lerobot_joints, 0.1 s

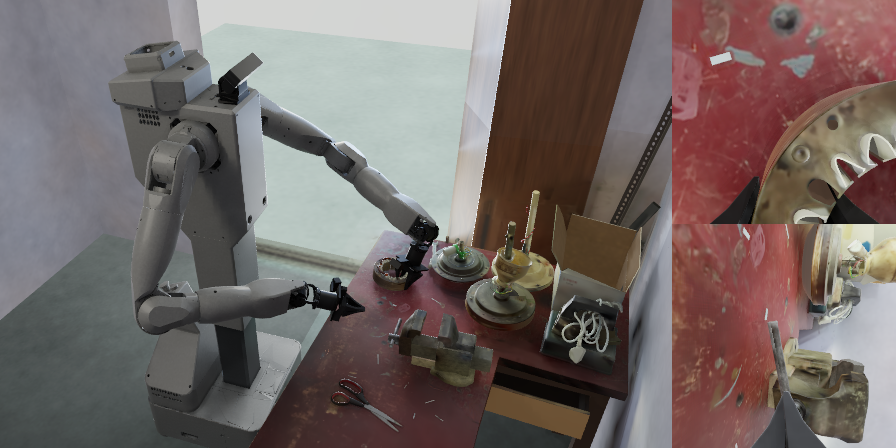R joints 2 -38 38 106 58 -24 5, 535 -123 75, 92 27 -28, 26 8 96, 0. L joints 52 27 -69 -60 -7 -5 80, 625 94 24, -26 -31 -91, -85 52 7, 34. Torso joints -240. Base. Camera 877 -1489 1365, -25 79 -56, 95 30 0
{"right_j1.pos": 2.3, "right_j2.pos": -38.3, "right_j3.pos": 38.3, "right_j4.pos": 106.1, "right_j5.pos": 58.0, "right_j6.pos": -24.0, "right_j7.pos": 4.5, "right_grip.pos": 0, "left_j1.pos": 52.1, "left_j2.pos": 27.2, "left_j3.pos": -69.2, "left_j4.pos": -59.9, "left_j5.pos": -7.4, "left_j6.pos": -5.5, "left_j7.pos": 80.0, "left_grip.pos": 38, "t1.pos": -240.0, "forward.pos": 0.0, "left.pos": 0.0, "turn_left.pos": 0.0}

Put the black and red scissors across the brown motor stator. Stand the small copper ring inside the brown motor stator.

{"right_j1.pos": 2.3, "right_j2.pos": -38.3, "right_j3.pos": 38.3, "right_j4.pos": 106.1, "right_j5.pos": 58.0, "right_j6.pos": -24.0, "right_j7.pos": 4.5, "right_grip.pos": 0, "left_j1.pos": 52.1, "left_j2.pos": 27.1, "left_j3.pos": -69.2, "left_j4.pos": -59.0, "left_j5.pos": -7.4, "left_j6.pos": -6.0, "left_j7.pos": 79.8, "left_grip.pos": 0, "t1.pos": -240.0, "forward.pos": 0.0, "left.pos": 0.0, "turn_left.pos": 0.0}
